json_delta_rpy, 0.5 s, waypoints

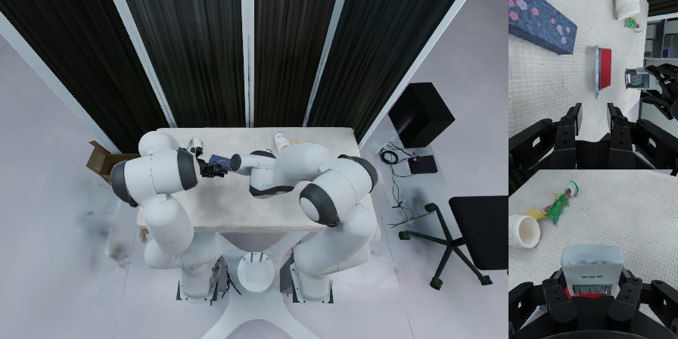R 424 -95 141, 31 -58 -76, -89 -46 -1, 60. L 411 172 132, 4 -84 -55, 4 -55 84, 30. Camera -175 30 1255, 48 -1 -88, 2 -100 2

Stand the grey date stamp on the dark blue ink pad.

{"right": {"position": {"x": 20.3, "y": 32.8, "z": -38.7}, "rotation": {"roll": -10.2, "pitch": -4.5, "yaw": 0.8}, "grip": 0.23}, "left": {"position": {"x": 0.0, "y": 0.2, "z": 0.2}, "rotation": {"roll": -0.1, "pitch": 0.1, "yaw": 0.0}}}
